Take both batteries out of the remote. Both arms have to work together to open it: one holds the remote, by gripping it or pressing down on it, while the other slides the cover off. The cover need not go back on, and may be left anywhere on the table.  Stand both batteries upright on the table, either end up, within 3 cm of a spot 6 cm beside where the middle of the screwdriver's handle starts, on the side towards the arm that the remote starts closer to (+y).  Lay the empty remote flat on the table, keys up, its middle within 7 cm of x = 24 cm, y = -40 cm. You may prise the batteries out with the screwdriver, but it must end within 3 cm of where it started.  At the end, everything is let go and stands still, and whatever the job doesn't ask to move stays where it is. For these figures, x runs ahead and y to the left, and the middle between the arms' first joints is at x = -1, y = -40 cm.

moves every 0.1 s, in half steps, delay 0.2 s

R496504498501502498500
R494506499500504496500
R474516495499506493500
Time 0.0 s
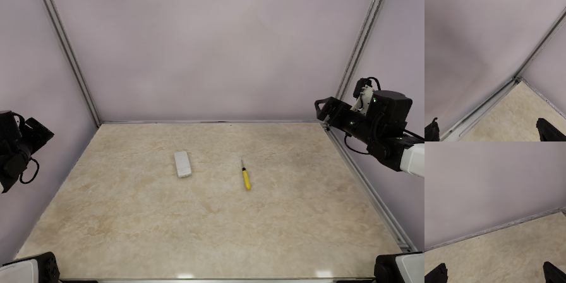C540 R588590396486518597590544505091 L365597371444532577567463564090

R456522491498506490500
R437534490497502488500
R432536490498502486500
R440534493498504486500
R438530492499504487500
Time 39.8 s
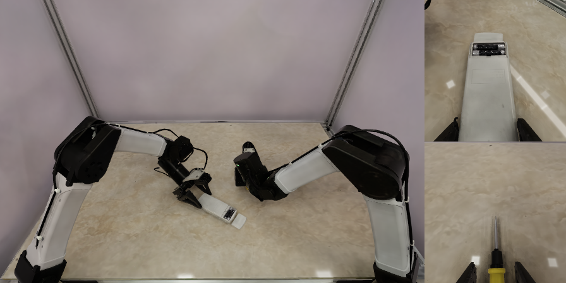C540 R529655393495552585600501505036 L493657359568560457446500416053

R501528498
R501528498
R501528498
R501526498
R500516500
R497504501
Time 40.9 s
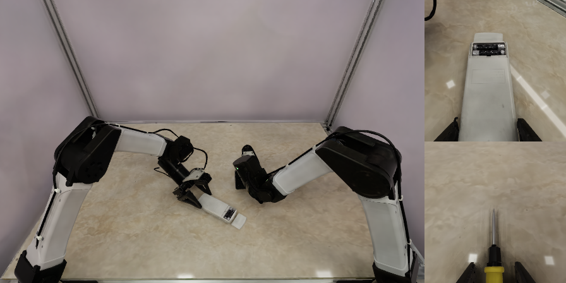C540 R530659393496554584600499506036 L493657359568560457446500416053

hold
hold
R500500500500500500465
R500500500500500500465
R500500500500500500481
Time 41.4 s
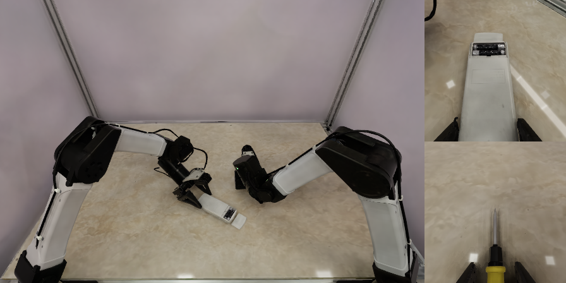C540 R530659393495554584600499506019 L493657359568560457446500416053

R500500500500500500485
R500500500500500500485
R500500500500500500485
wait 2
R503500493495496496490
R507502488490494489490
R512490473483486479490
R520478461475478472490
R525462443469470467490
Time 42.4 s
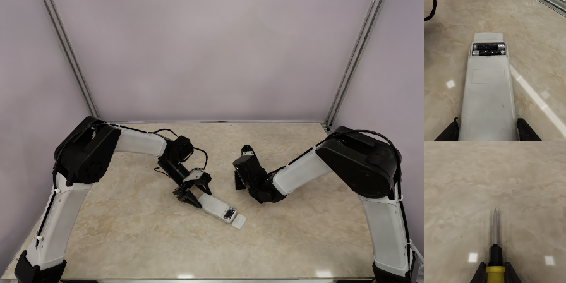C540 R529659393495555583600497507016 L493657359568560457446500416053

R528448436469468467490
R532446429469466467490
R533458421468464464490
R534470414464462462490
R533478412462462461490
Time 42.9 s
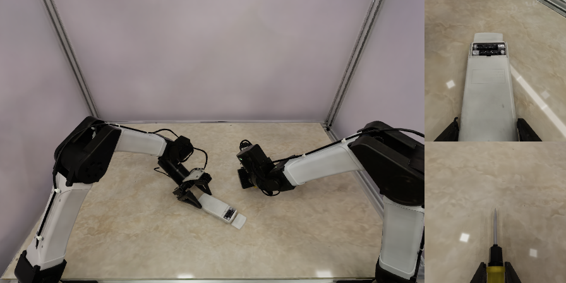C540 R532649384491568573595484526016 L493657359568560457446500416053

R528476412464460462490
R523470414465460465490
R518468416466458468490
R514468414465458469490
R513472412465458469490
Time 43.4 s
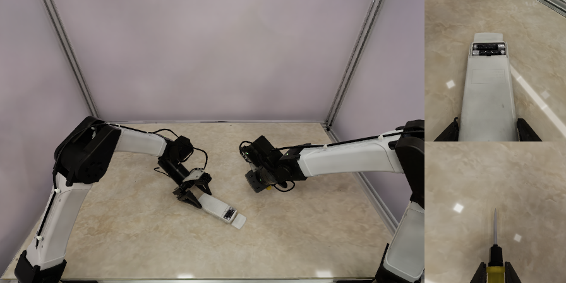C540 R537645373492582557583474549016 L493657359568560457446500416053

R513474412464458469490
R511474411464458469490
R508474412463458470490
R508480414463458470490
R508488414461458470490
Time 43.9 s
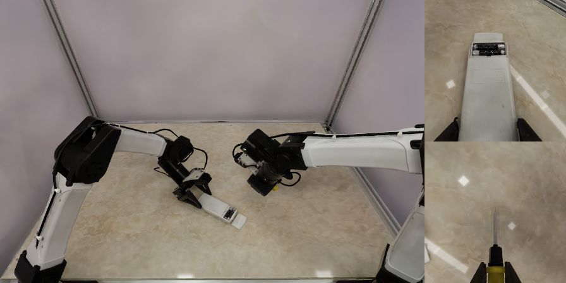C540 R536640362494591540565473571016 L493657359568560457446500416053

R499498419461462470490
R491508422461464470490
R485518430467472475490
R488520438474480480490
R492516448480486485490
